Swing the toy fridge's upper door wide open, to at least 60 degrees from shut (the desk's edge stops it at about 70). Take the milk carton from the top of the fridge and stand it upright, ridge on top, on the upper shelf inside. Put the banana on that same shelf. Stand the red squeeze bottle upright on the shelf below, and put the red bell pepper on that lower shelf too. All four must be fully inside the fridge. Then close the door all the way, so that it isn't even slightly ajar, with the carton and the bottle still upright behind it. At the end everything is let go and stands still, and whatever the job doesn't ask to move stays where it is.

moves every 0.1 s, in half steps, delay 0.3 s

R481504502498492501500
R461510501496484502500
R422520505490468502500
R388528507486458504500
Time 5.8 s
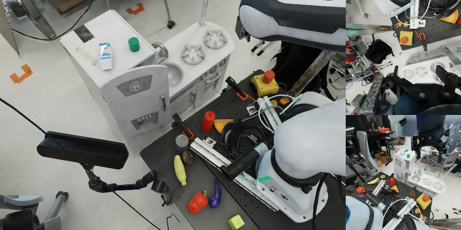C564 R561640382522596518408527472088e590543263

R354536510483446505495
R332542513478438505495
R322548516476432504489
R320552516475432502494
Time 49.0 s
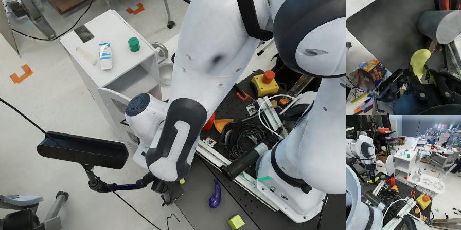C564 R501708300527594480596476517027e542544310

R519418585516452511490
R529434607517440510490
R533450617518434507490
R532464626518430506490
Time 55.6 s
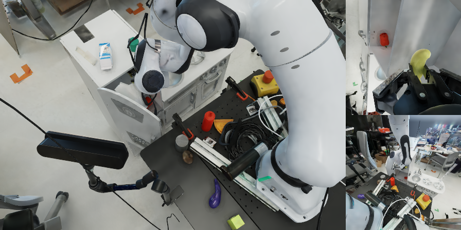C564 R458732407474579555429446545027e523584349

R501546497
R507542495
R511540495
R511538495
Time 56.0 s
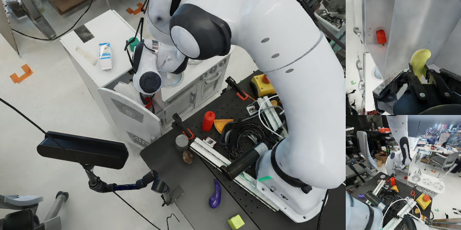C564 R456734410475578557429445544027e520587348

R508536492
R502526495
R498514496
hold
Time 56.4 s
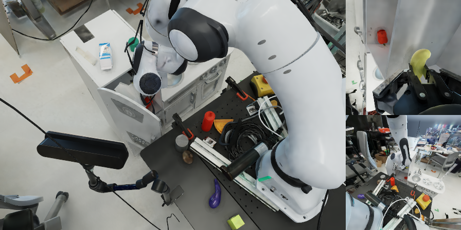C564 R458737410476579557428446545027e519589348

R501494502
R503492501
R504492500
R504494498
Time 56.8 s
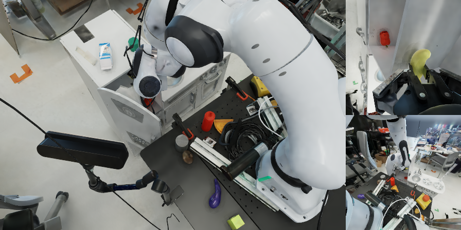C564 R457739410477579557428447544027e518592347

R504494498
R504494498
R504494498
R504494498
R504494498
R505496496
R505498496
R506500498
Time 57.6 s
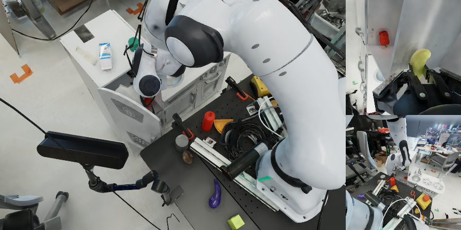C564 R457739410476579557428446544027e518591347

hold
hold
hold
hold
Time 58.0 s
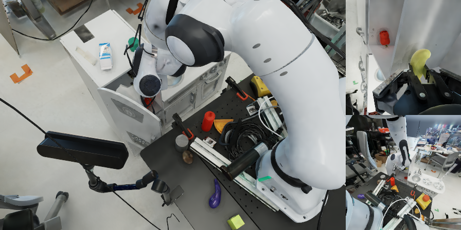C564 R458739409477579556428447545027e518591347

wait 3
R497500499500500500527
R498500501500500500527
R498500501500500500527
R499500503500500500519
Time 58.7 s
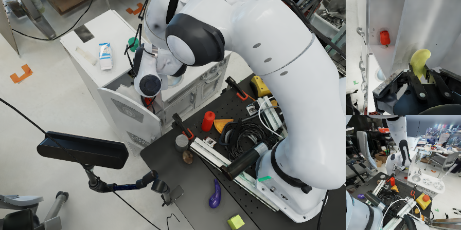C564 R458739409477579556428447545027e518591347

R499500503500500500506
hold
hold
hold
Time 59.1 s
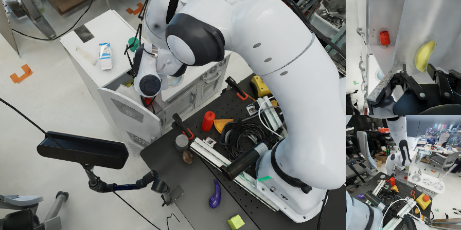C564 R458739409477579556428447545054e518591348

hold
hold
hold
hold
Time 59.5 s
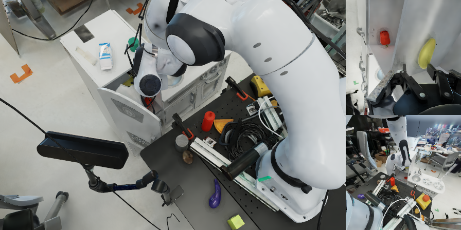C564 R458738410477579556428447545054e518590347

R504490494
R510478489
R523470482497498499500
R535464474
R548462464495500498500
R559462460493500499500e518438481
R569462453492504501500
R579460451490508502500
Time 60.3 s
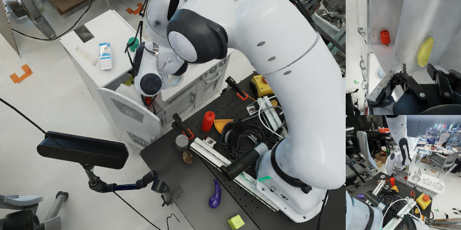C564 R460735408477580556428448545054e520586347

R584458453491512504500
R587456454489514505500
R585450459491520508500
R581444461491524510500
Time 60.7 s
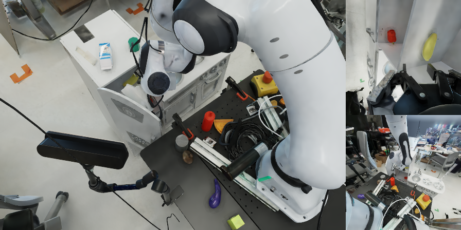C564 R469731402478582553430449550054e523579345

R575430468494532516500
R571418472496538521500
R562400482498546527500
R556388489502552530500
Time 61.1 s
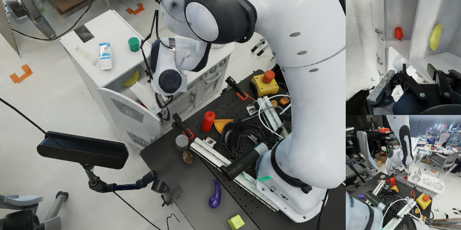C564 R480725397481584551438450560054e529569343

R545376498503560533505
R537370499503564538505
R522366501503570542508
R513366501502574545500
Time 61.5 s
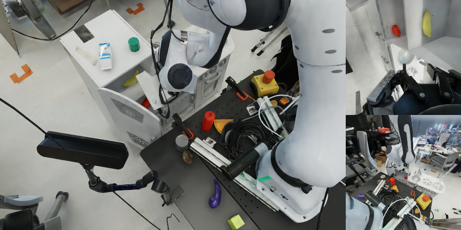C564 R487711396483583554462444574054e538558338

R493374494501574548507
R479384487497574549500
R454404478493572551507
R434420474490572552500
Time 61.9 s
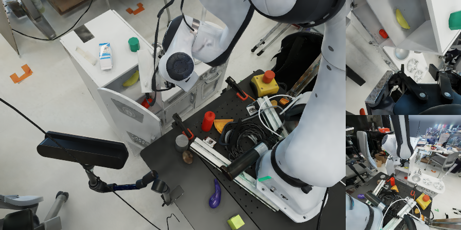C564 R488693397485580559502441581062e547548330

R410436473485572550500
R391448475480572550500
R374454485477570547500
R362458494476572545500
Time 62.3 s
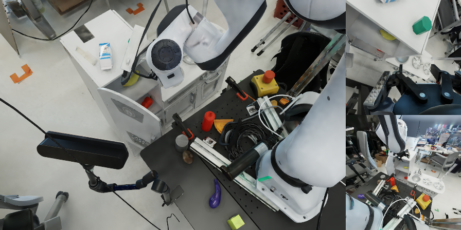C564 R479680394487580558546452575069e552543323

R357466501474570542500
R354478504474568540500
R363492506475562533500
R374500511477556527500
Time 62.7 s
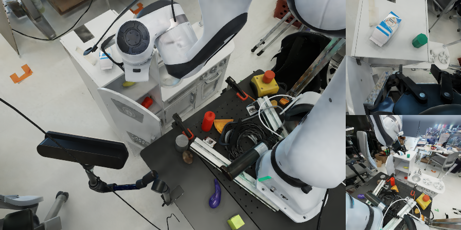C564 R462671390488585552578476557069e550543321

R394510511480546519500
R408514509482538514500
R434516509488526507500
R455514506493516505500
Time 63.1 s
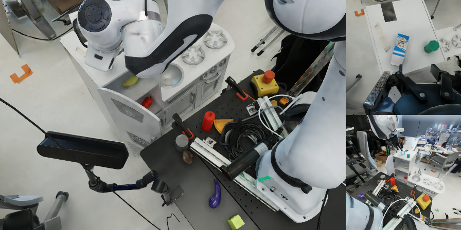C564 R446668390488589544594495535069e544546324

R472510506497510503500
R480508504499508503500
R484506503499508503500
R484504503499508503500
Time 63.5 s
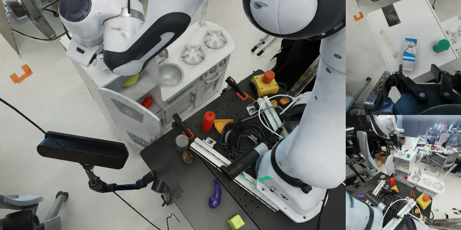C564 R440669391489591541596499528069e540550327

R486504502
R487506501
R492504501
R496502502
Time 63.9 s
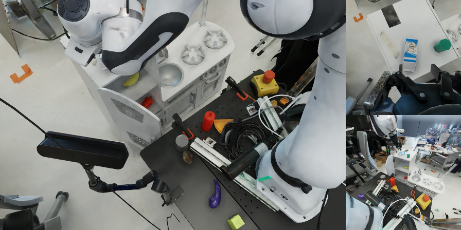C564 R439669391489591541597500525069e539550327

hold
R503498503
R504498500
R504498498
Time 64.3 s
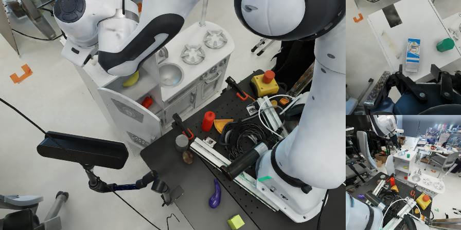C564 R437670391490591540597500524069e538551328

R504498498
R504498498
R504498498
R504498498
R504498498
R501518508
R496536517499504498500
R492560527
R485576535498508501500
R477578538498506501500
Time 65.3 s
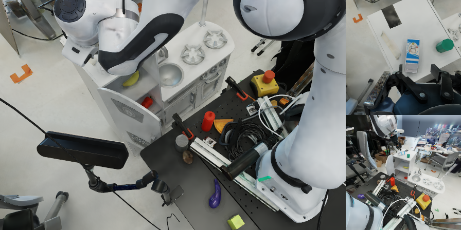C564 R438671392490591541597500523069e537552328

R472574540501506502500
R471558534
R471542528
R474524520504500505488
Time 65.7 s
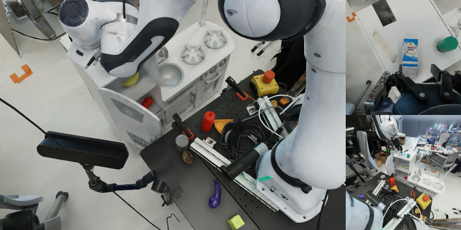C564 R439680395494592539598498519069e534556331

R478512516504498505488
R483506512504498505489
R485504511503496503500
R487506510
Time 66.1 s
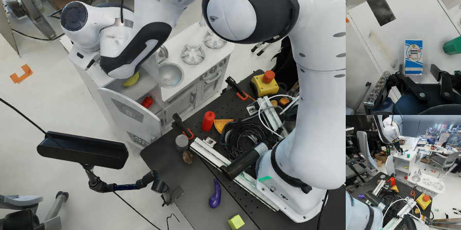C564 R437685398495592539599499517058e530560334

R487506510
R488506507
R492508506
R495506504
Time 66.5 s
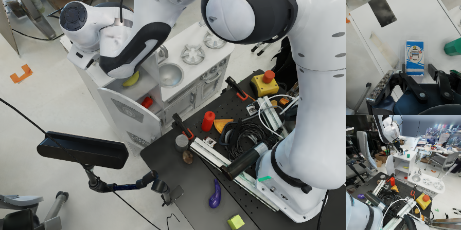C564 R436685398494592540598499518058e530561334

R499502503
R501498502501502502488
R503496501501502502488
R503496501500500500489
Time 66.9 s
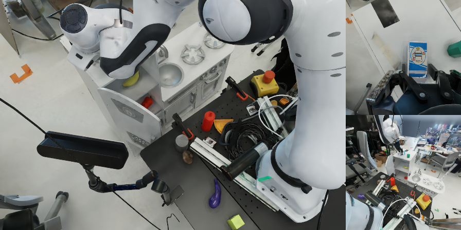C564 R435686399493591540598499519057e529562335

R504498500
R504498498
R504498498
R503498497
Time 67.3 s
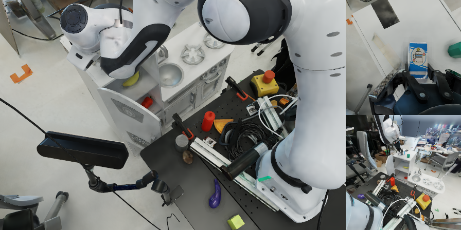C564 R435686399493591540598500518046e529562335

R503498497
R503498497
R503498497
R503496497500500500460
R503496497500500500460
R503496497500500500460
R504496498500500500464
R504494498500500500464
R504490498500500500464
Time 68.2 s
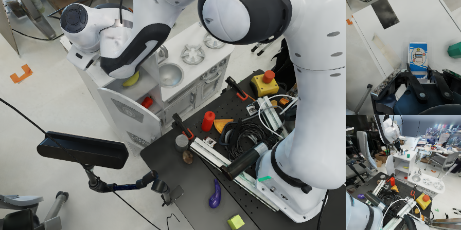C564 R435686399493591540598500518037e529562335

R504476498
R504462498
R504448498
R506440499
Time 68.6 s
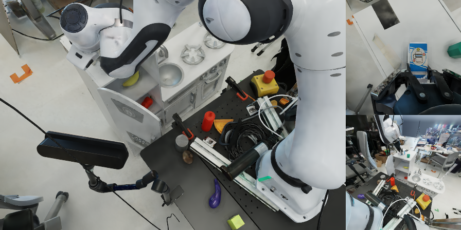C564 R435685399492591541598500518037e530561335

R509450496
R510462493496502495490
R509480492494502496490
R509494490494504496490
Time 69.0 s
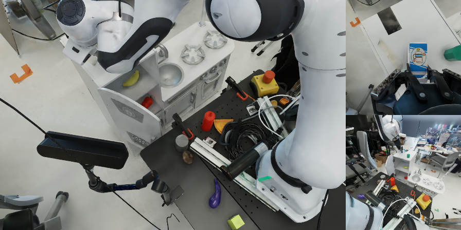C564 R434677400491590542598501519037e532559334

R508502492495504498490
R508504492495504498490
R508504492495504498490
R506502493495504498490
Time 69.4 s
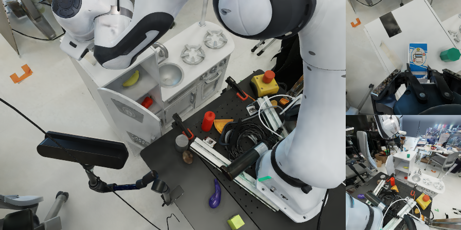C564 R434674400491590542598500519037e534557333

R505502496
R503500497
hold
hold
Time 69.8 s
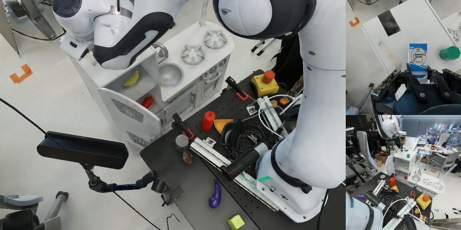C564 R435675399492591540598500518037e534557333

hold
hold
hold
hold
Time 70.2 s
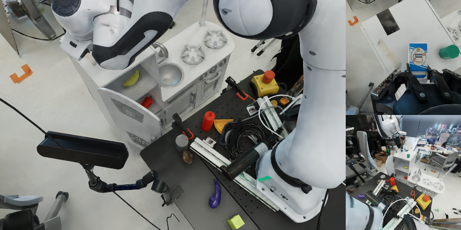C564 R435675399493591540598500518037e534556332

R512486493495506504490
R526474484490514507490
R556458467481524512490
R581446455475534517490
R600446444472540521490
R611448439471544523490
R609460436468546527490
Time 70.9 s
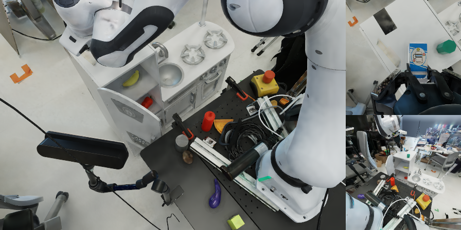C564 R439671396492594532600506507037e539553330

R606470437467550529490
R596486446468550531490
R587496454470550530490
R572508465471550528490
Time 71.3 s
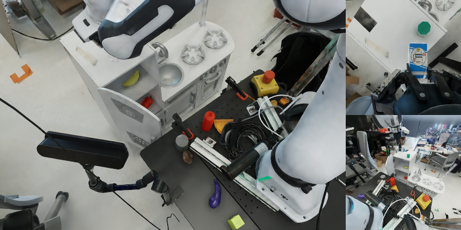C564 R454664386487598515597516480037e550544324

R562516471471548528490
R546526480470548526490
R538532488470546526490
R529542496470546526490
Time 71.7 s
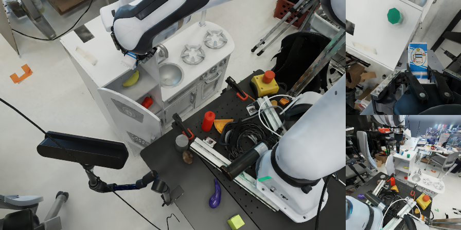C564 R466665377475597499585522452037e558539317

R524548501469546524490
R516562506469546524490
R508574509467548525490
R498590516465548526490
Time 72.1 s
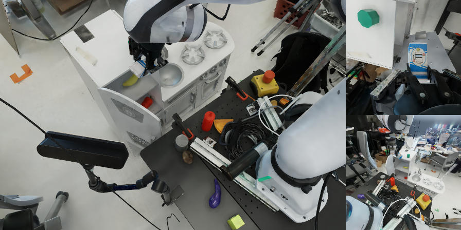C564 R471671373459591488568521430037e560539317

R492602521463548525490
R480614528464548527490
R467620536463550531490
R455618543470546530490
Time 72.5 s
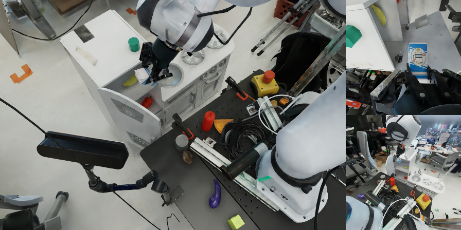C564 R472680371443581484546515413037e558542325

R452618547472544527490
R455600543478536520490
R460582539485528515490
R470562532491520510490
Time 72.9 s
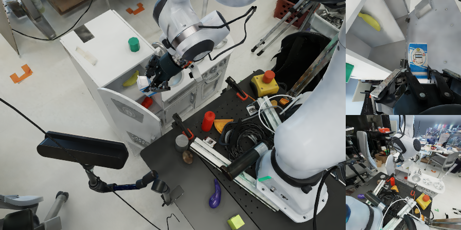C564 R468695373427568487522506403037e554551340

R479548527495514504490
R482540519498510501490e432526483
R482538514498508501490
R483544516497510503490
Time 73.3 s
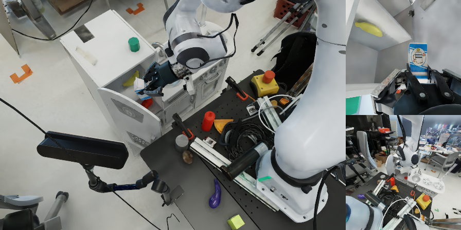C564 R463704378420559493509500400037e548560349

R485556520495512504490
R477572527493518505490
R468584531494520507490e409576496
R456588534495522509490e407586496
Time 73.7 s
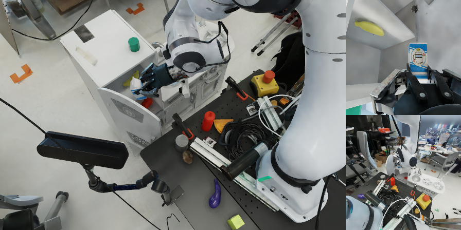C564 R459706379417556497503499400037e540563346

R451590532495520509490
R445586530497518508490
R444580533501518506490e423588487
R451574532504514505490e421584473
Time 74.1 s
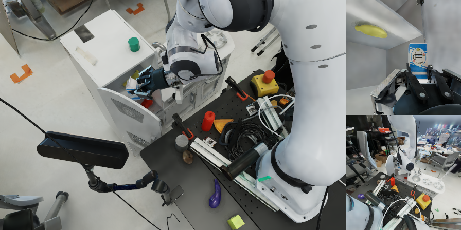C564 R452713383413549506491496400037e530570345

R456570525508512503490
R464566518507508501490
R469562513506506499490
R480556515506504498490e444562461
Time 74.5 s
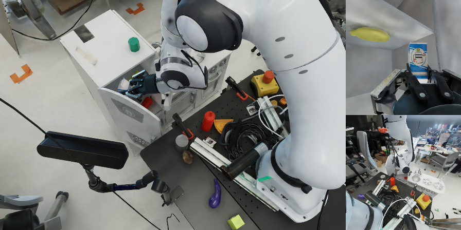C564 R443720387411543516481496402037e521580344

R486552517506502498490e447560457
R493550514
R493548509
R499540507e467542469
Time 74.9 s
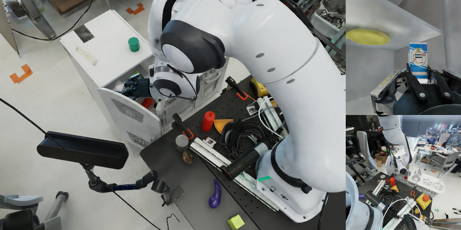C564 R437724389411540521477499403037e514586339

R506534508e474532474
R511530504
R511528500498500494490
R511528500498500494490
